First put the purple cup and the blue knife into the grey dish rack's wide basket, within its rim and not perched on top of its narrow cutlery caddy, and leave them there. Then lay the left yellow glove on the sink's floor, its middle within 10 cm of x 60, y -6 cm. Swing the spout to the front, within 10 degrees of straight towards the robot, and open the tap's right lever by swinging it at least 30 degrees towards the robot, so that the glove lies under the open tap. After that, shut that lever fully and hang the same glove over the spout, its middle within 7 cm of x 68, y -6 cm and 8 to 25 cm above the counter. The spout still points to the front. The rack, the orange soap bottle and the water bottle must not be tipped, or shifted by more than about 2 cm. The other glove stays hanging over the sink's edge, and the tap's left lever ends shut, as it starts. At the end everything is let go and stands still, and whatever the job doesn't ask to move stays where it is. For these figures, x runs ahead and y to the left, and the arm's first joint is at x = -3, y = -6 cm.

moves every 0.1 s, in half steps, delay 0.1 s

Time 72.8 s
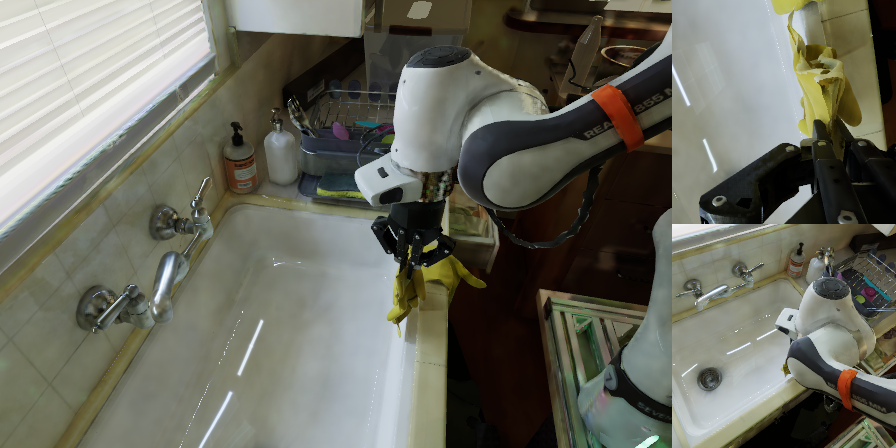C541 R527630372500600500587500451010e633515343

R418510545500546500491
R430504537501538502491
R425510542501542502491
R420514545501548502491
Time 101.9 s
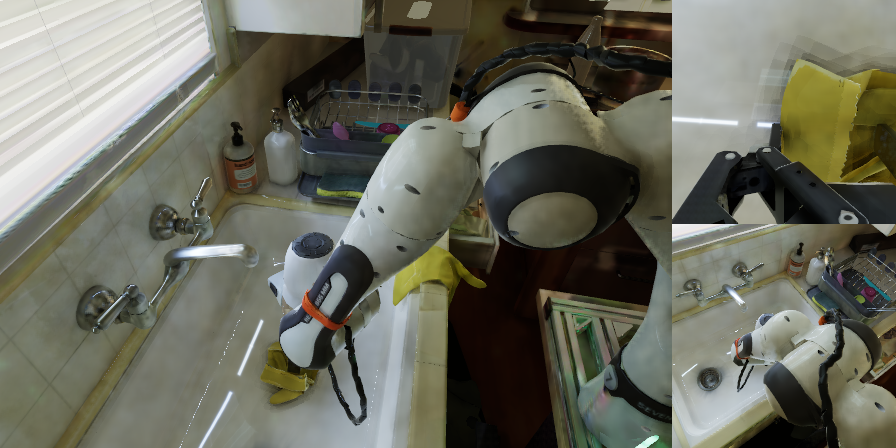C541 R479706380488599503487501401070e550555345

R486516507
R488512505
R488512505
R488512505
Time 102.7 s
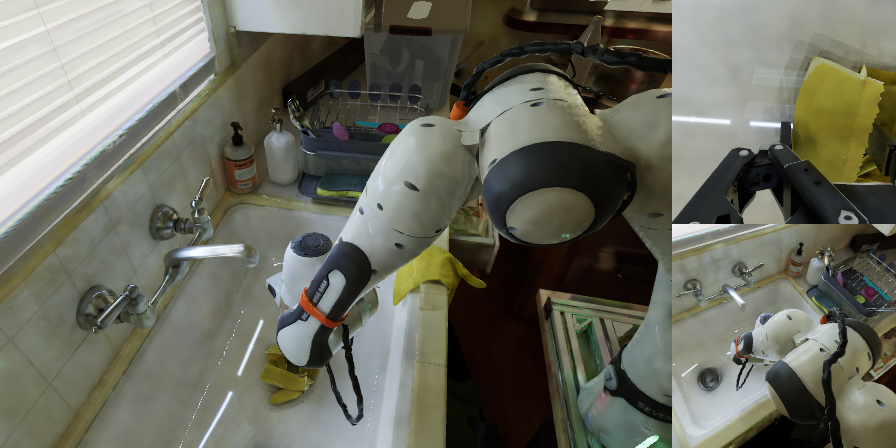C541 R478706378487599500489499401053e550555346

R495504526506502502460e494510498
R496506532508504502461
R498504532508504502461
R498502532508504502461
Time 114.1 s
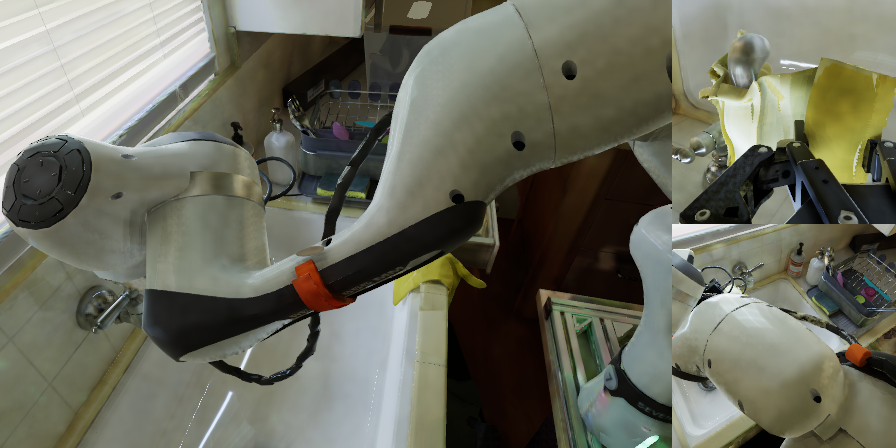C541 R450617355499586551484550415039e568534322

R483520510517500505490
R483518508517502505490
R483518508517500505490
R483518508515500504490
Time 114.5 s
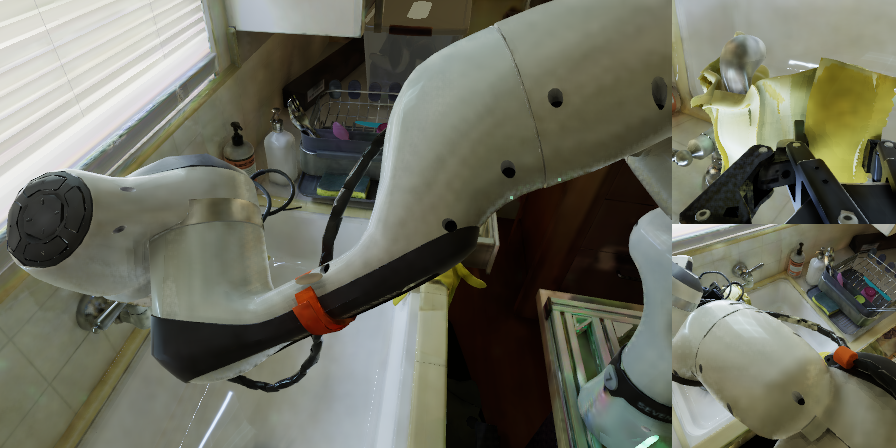C541 R450620355500584555484554417039e567536320

R483512508513500506490
R482506506511500505490
R482502506509500506490
R482500506509500506490
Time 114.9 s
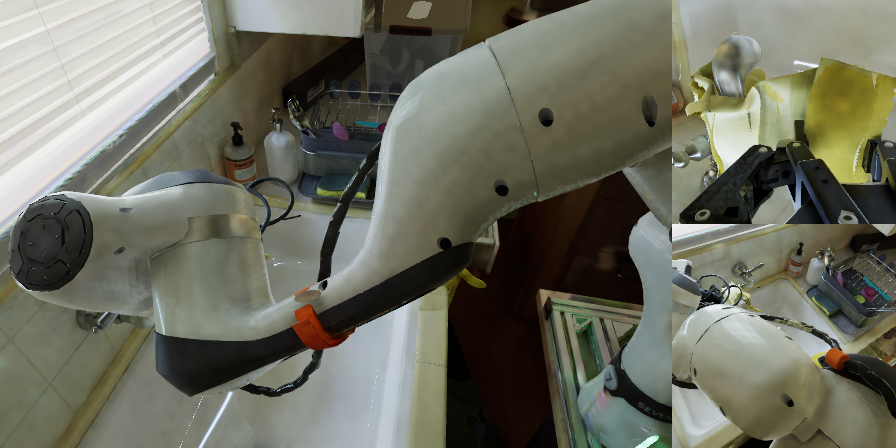C541 R450623356500582557485556419039e566537319

R484498506509502506490
R484500506509502506490
R486500505507500504490
R489500503505500503490
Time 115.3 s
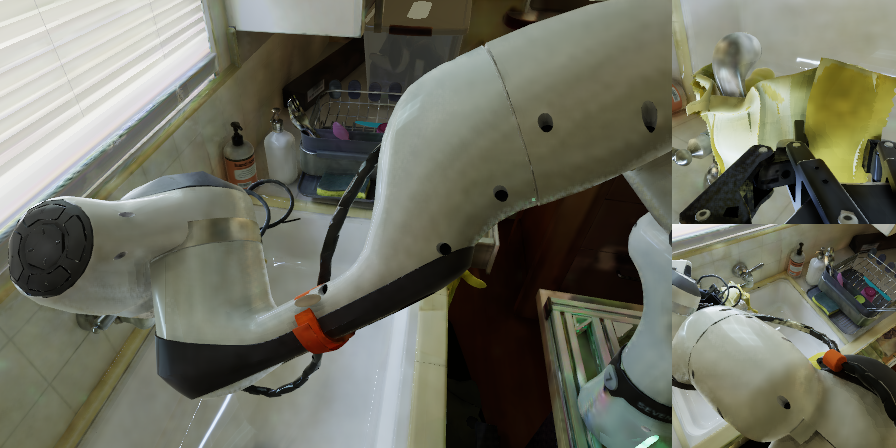C541 R449622356499581558484557420038e566537319

R491498502
R493498502
R496496501
R496496501
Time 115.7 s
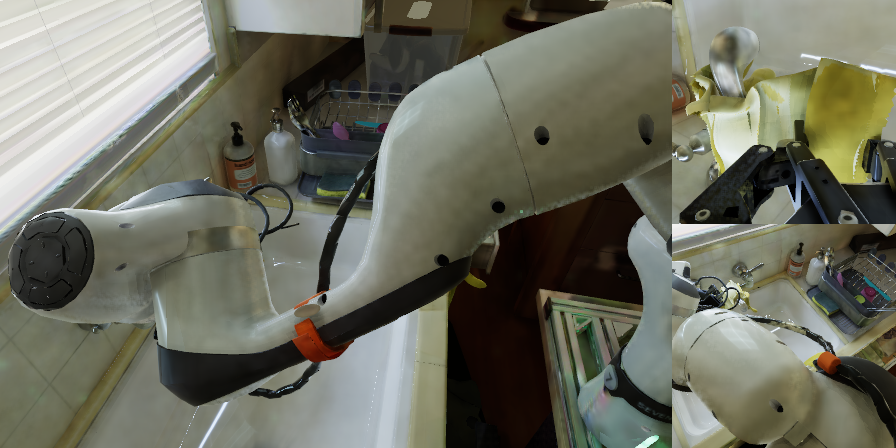C541 R448623356498580560483558421038e566538318

R498496501
hold
hold
hold
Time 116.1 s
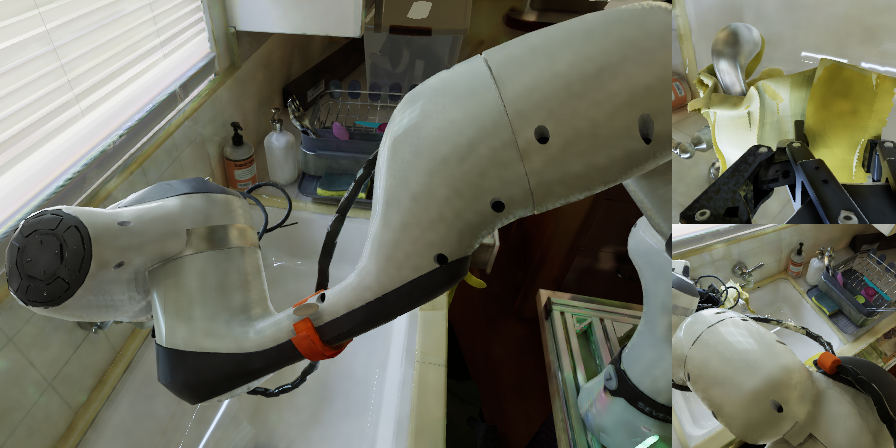C541 R447622356497580560483558421038e565538318

hold
hold
R502500501501500498532
R502500501501500498532
R502500501501500498532
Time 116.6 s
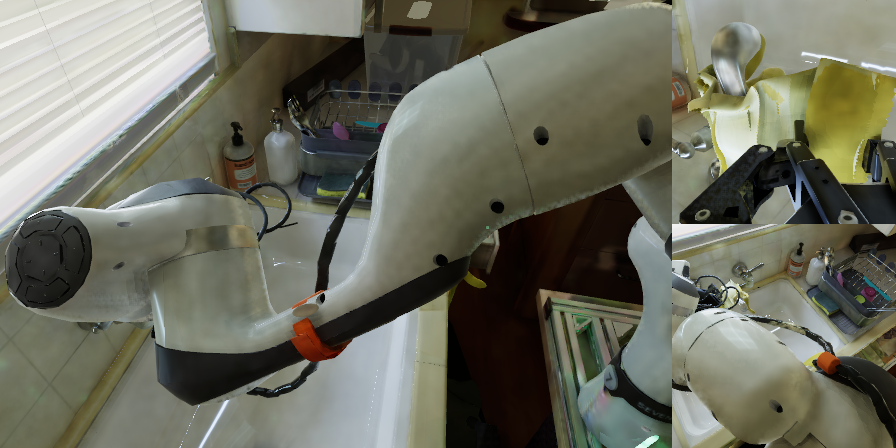C541 R447622356497580560483559421042e565538318

R502500501501500498524
R502500501501500498514
R502500501501500498505
hold
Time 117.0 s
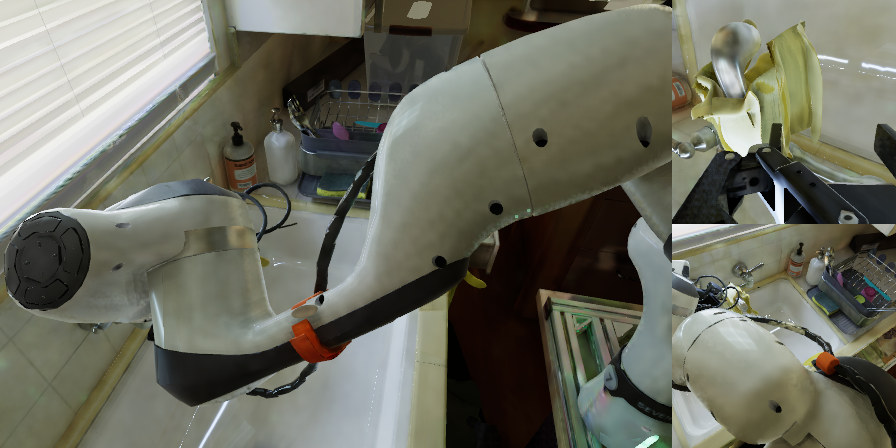C541 R447622356498580560483559421070e565538318

hold
hold
hold
hold
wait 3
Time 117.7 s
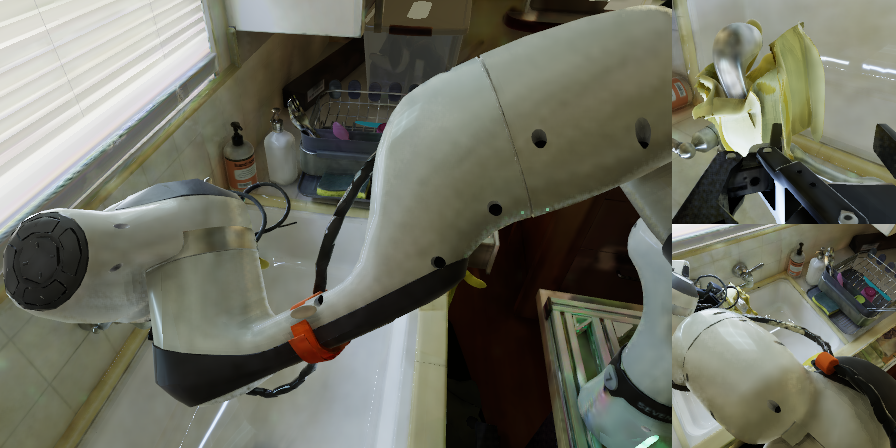C541 R447622356498580560483559421070e565538318

hold
R504468476
R506436454
R519414443489500501500
R535402439480500505500
R558404451467500506500
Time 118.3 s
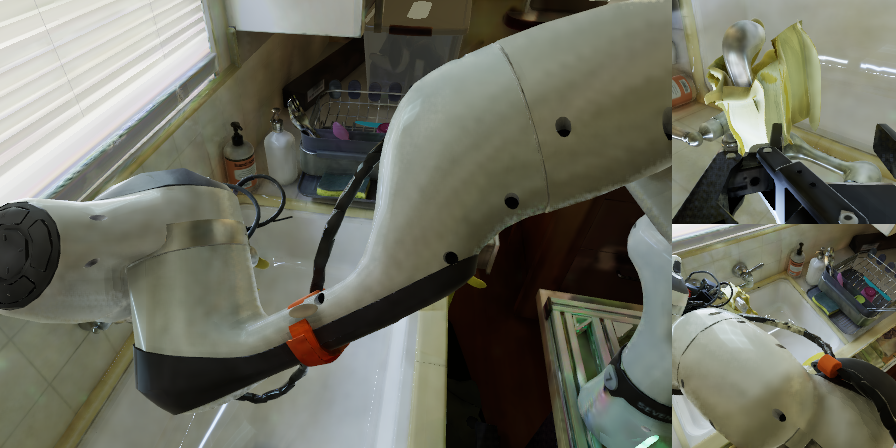C541 R447615352498580560483559421070e567537318

R577412460457500507500
R594424467450500508500
R604434467447500507500
R586462471458498503500
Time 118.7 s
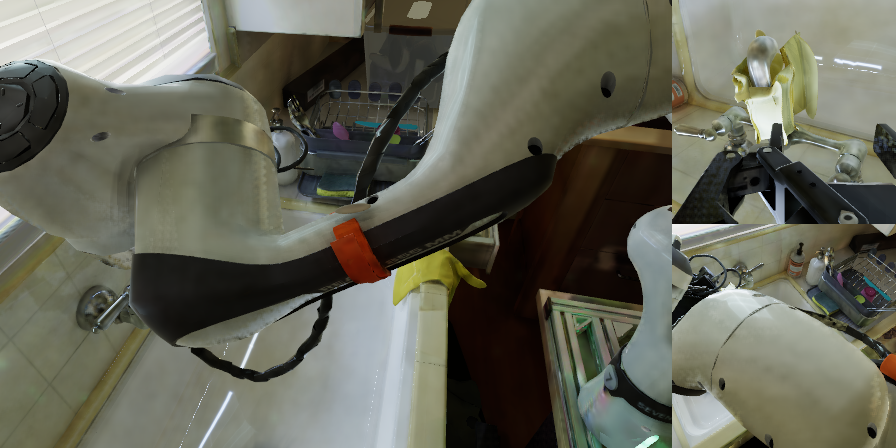C541 R453600348495588547480545413070e576528322

R564488476470498503500
R543510478481498501500
R528522479487500501500
R518524480489500501500
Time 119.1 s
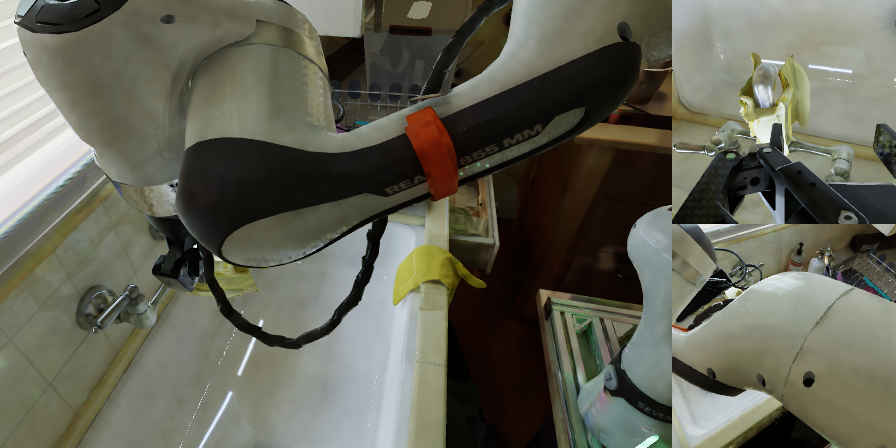C541 R460594347493593537480535408070e585522328

R513520483489500501500
R511512489491500502500
R510504492493500502500
R507500498
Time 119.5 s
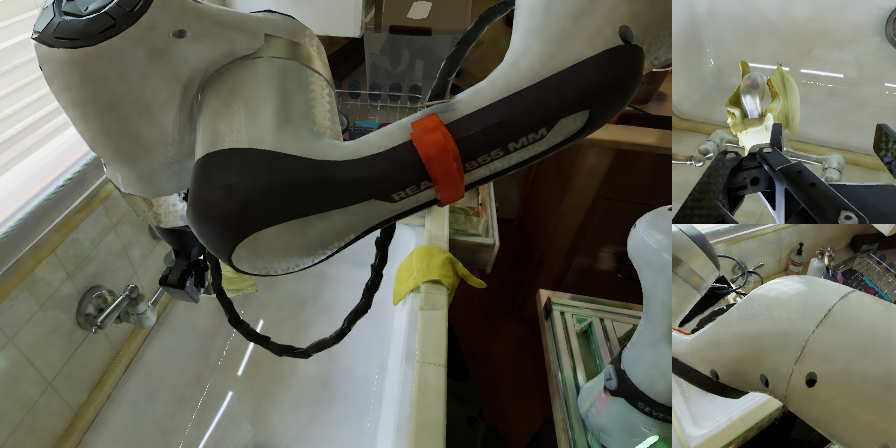C541 R462597345494594534481532407070e586522328

R502498499
hold
hold
hold
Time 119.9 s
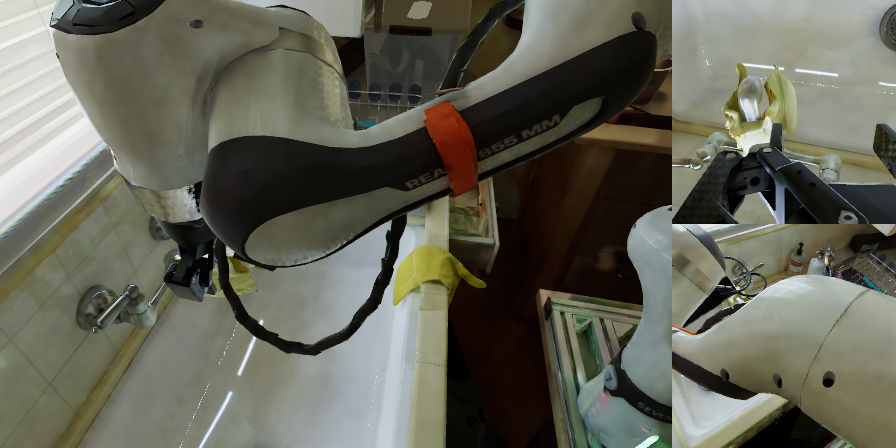C541 R463596345493594532480530407070e588521329

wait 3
R498500501
R497500503
R497502503
R497502503
R496500501
hold
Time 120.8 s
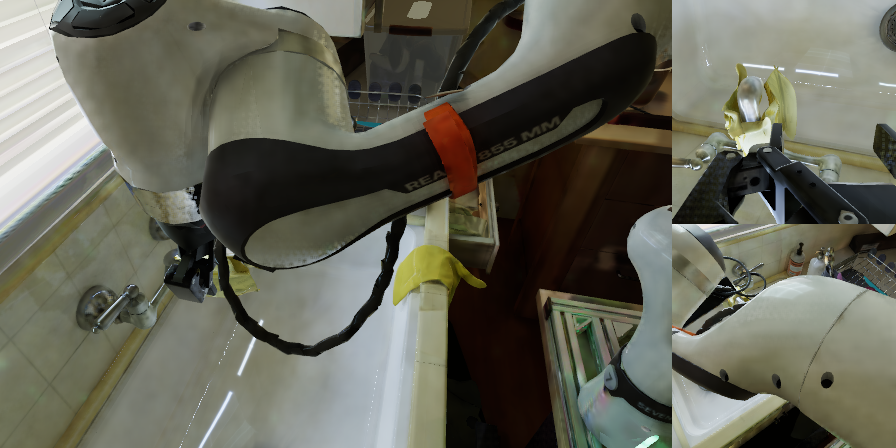C541 R463597344493594532481530407070e587521329

R496498499
R496496501
R496496501
R496496501
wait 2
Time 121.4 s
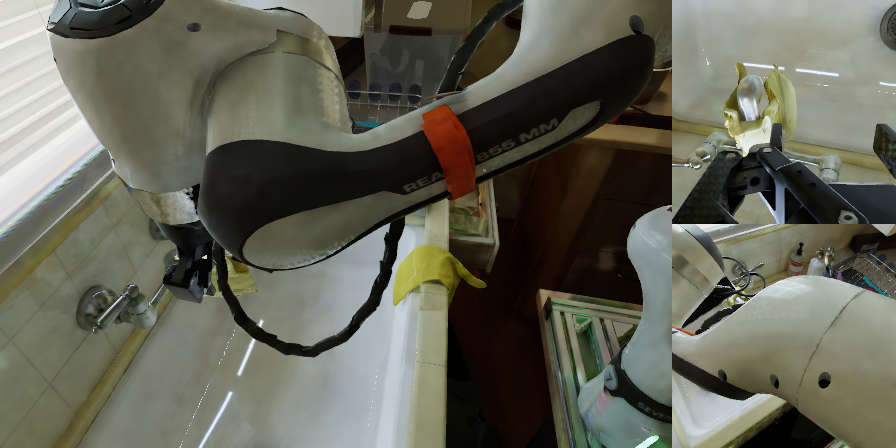C541 R462597344493594532481530407070e587521329

hold
hold
hold
hold
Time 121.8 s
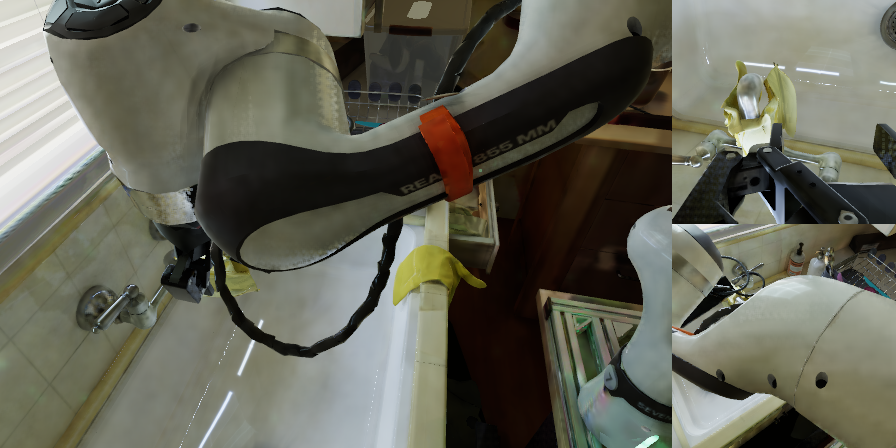C541 R462597344493594533481531407070e587521329

hold
hold
hold
hold
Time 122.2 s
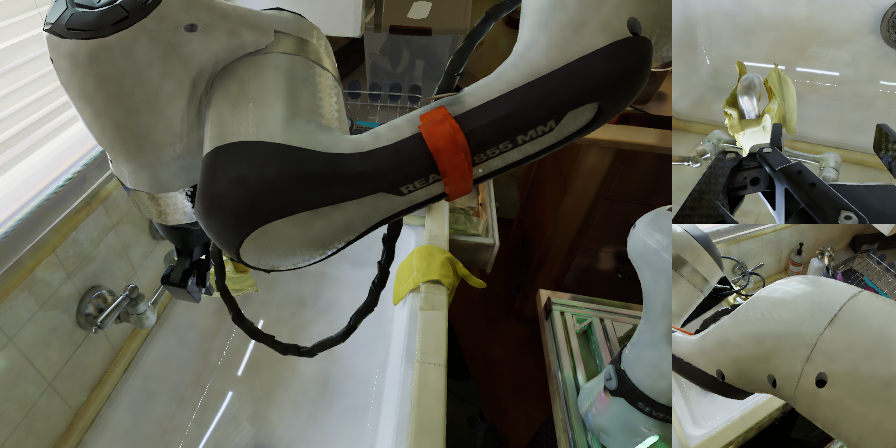C541 R462597344493594533481531407070e587521329

hold
hold
hold
hold
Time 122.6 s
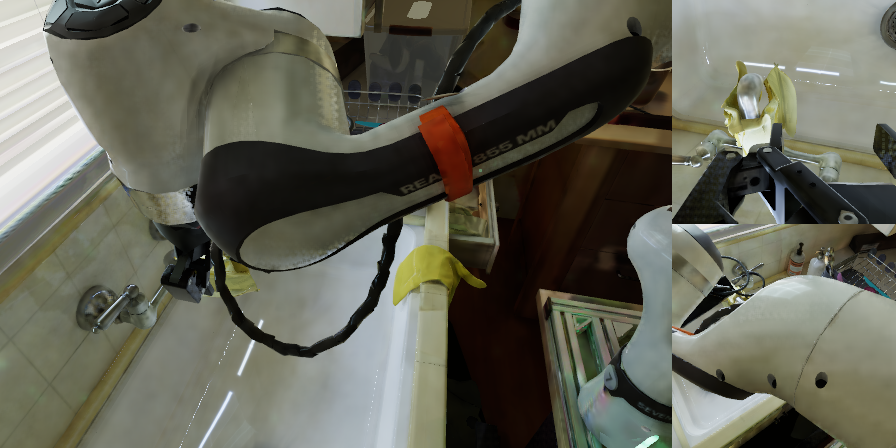C541 R462597344493594533481531407070e587521329

hold
hold
hold
hold
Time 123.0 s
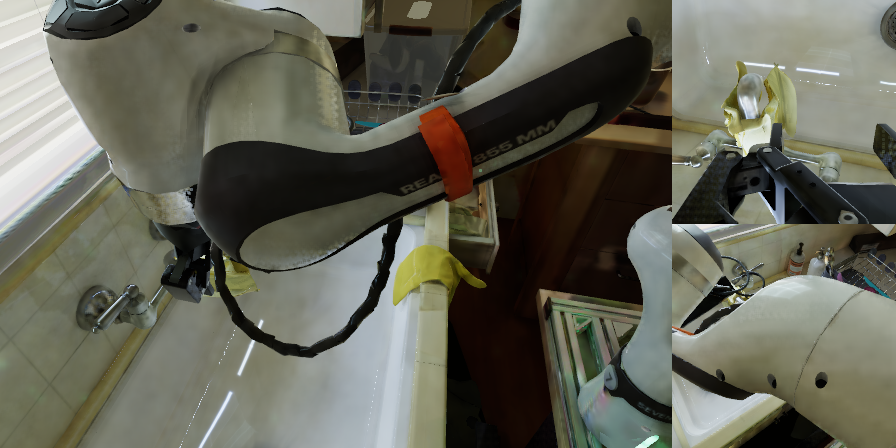C541 R462597344493594533481531407070e587521329

done
